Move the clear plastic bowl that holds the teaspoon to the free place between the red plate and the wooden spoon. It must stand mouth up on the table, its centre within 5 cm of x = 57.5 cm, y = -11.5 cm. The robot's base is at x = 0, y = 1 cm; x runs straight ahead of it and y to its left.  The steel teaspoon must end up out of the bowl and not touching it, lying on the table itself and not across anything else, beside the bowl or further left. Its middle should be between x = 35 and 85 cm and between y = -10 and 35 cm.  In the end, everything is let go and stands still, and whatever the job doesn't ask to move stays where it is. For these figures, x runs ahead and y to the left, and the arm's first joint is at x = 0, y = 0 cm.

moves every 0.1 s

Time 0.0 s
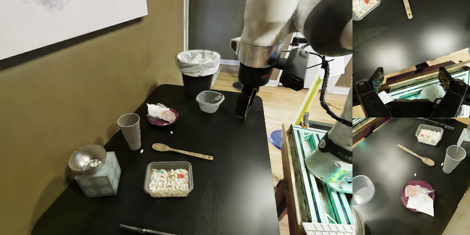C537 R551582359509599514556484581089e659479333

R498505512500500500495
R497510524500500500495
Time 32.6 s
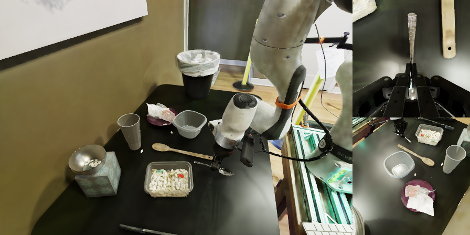C537 R534658366484599505542502591006e577497348

R491517508
R491514508
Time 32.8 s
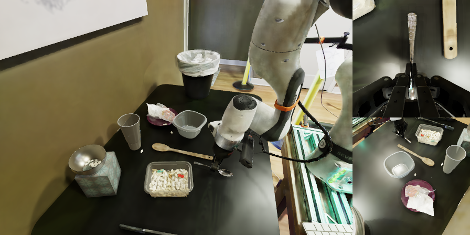C537 R534659366484599505542502591006e576498347

R491512508
R491510508
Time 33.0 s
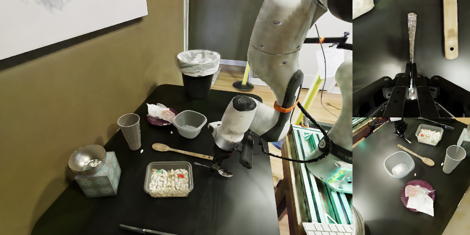C537 R534659366484599505542502591006e575499347

R491508508
R491508508
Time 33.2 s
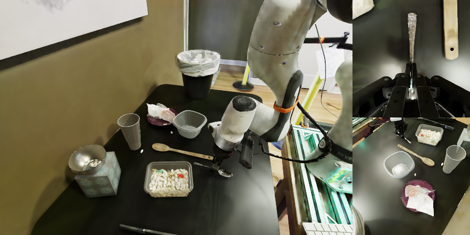C537 R534660366484598505542502591006e575499347

R491508508
R493507507
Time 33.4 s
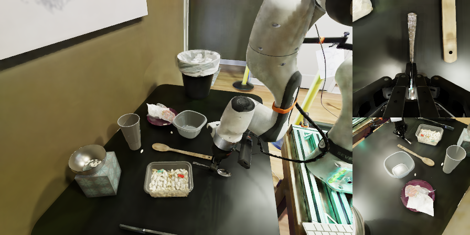C537 R533660367483598507542501591006e574500346

R495506504
R498504502
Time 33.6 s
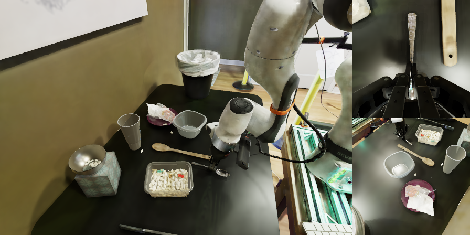C537 R532661368484598508542500591006e573502345

hold
hold
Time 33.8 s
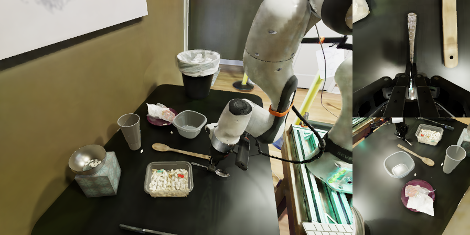C537 R532662368484598508542499591006e573502344

R501498500
R501497500
R501498499
R501498499
R501498499
R501498499
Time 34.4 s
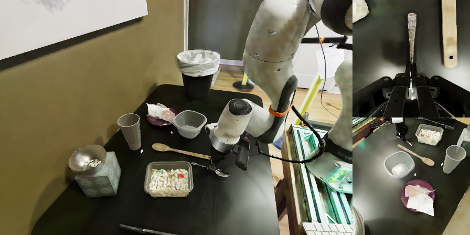C537 R532662368484598508542499591006e573502344

R501498499
R501497500
R501497500
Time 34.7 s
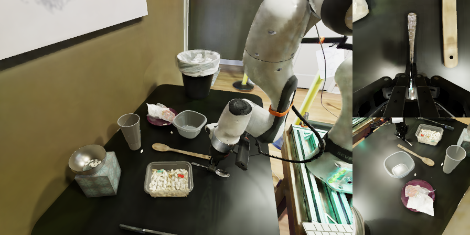C537 R532662368484598508541499591006e573502344

R501497500499500500530
R501498500500500500530
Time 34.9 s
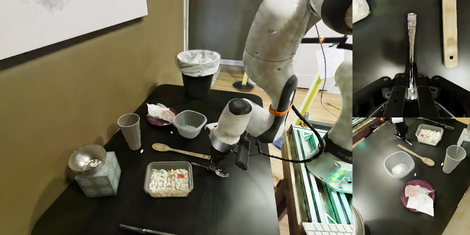C537 R531662368484598508541499591012e573502345

R502499500500500500528
R502500499500500500519
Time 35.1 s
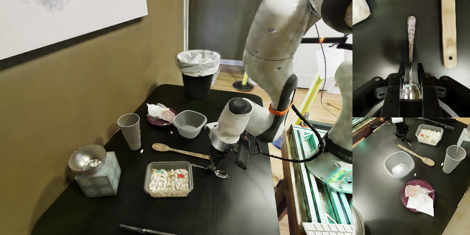C537 R531661368484598508541500591030e573502345

R503500499500500500510
R502500499
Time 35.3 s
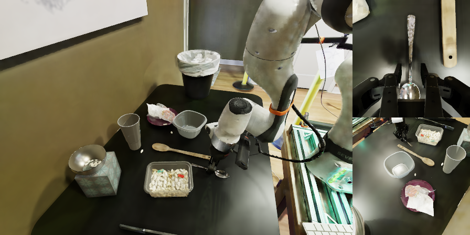C537 R532662368484598508542500591035e573502345

hold
hold
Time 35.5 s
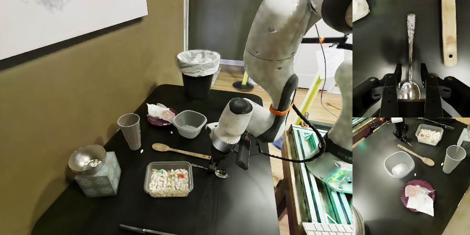C537 R532662368484598508542500591035e573502345

hold
hold
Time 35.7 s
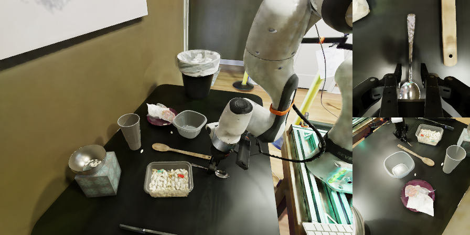C537 R532661368484598508542500591035e573502345

hold
hold
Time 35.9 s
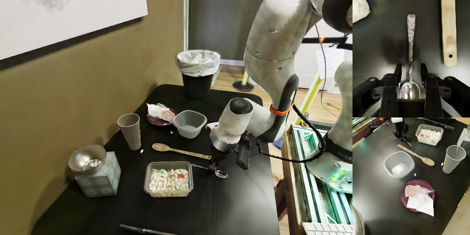C537 R532661368484598508542500591035e573502344

hold
hold
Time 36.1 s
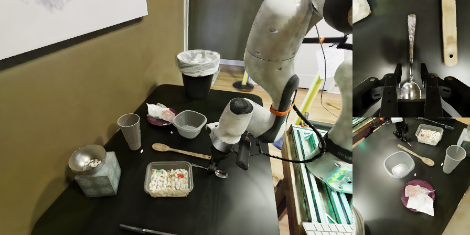C537 R532661367483598508542500591035e573502344

hold
R502489500
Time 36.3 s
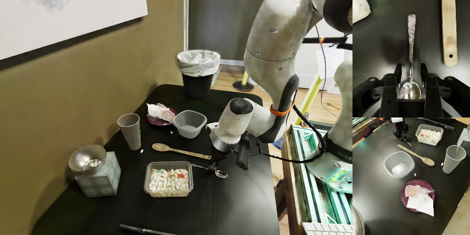C537 R532661368483598508542500591035e573502344

R504476499
R508456498500500500507
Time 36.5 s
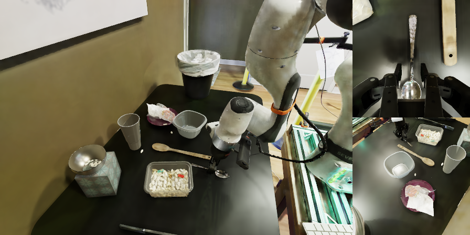C537 R532659367483598508542500591036e576499345

R511440498500500499507
R514426497500500499538
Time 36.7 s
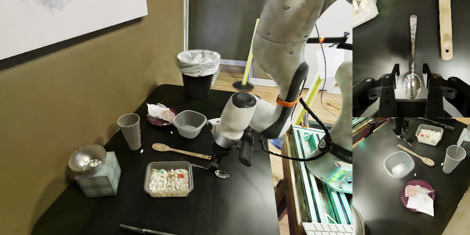C537 R533653365484598507542500591044e583493350

R515416498500499500533
R516418503502499501540
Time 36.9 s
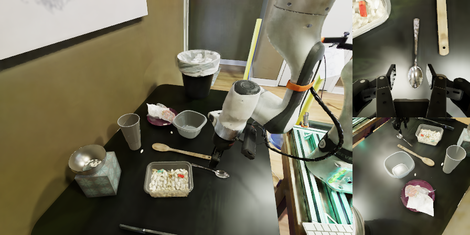C537 R533642365483598506542502591059e596484356

R520427503503499500534
R519451501503499499525
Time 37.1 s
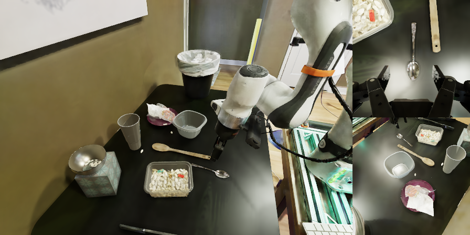C537 R534632365482598506542502591077e609478356

R515472499502499498516
R510488501501499498507
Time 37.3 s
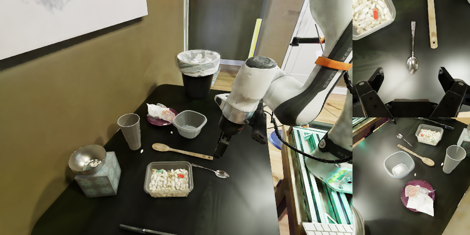C537 R537628364482598507542501591089e617476354

R505496503
R502499503
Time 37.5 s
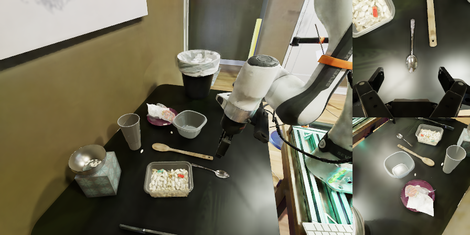C537 R538627365483598507541501591088e618476353

R499499503
R498499502
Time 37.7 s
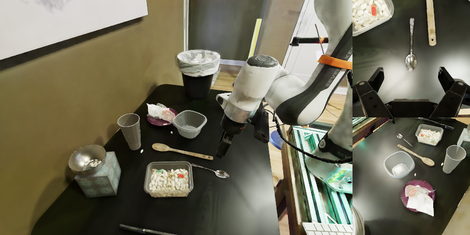C537 R538627365484598507541500591088e618476353

R497498502
R496498502
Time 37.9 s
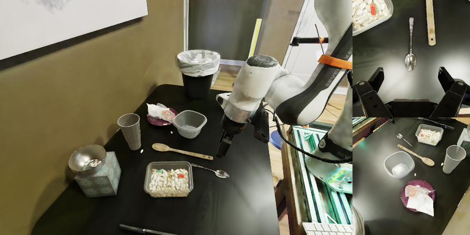C537 R538627365484598507541500591088e618476353

R496498502
R497499501
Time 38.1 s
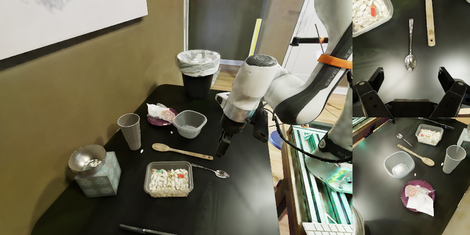C537 R538627365484598507541500591088e618476353

hold
hold
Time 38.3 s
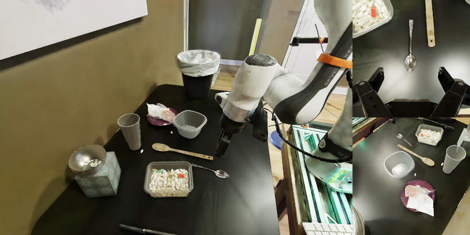C537 R537627365484598508541500591088e618476353

hold
hold
